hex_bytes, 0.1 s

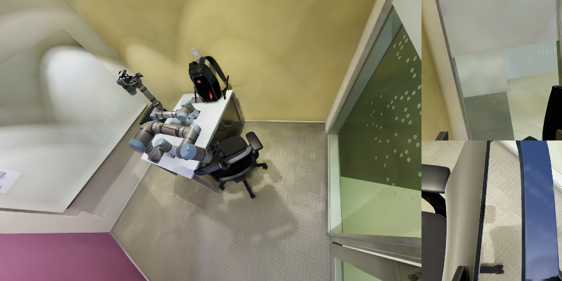R -209 715 361, 39 91 14, 35 0 -94, 70. L -846 294 1128, 93 14 -35, -37 16 -92, 87. Camera 978, -34 74 58, 91 42 0

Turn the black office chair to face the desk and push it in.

8337C581780E7FF7E535B800800800800800800008
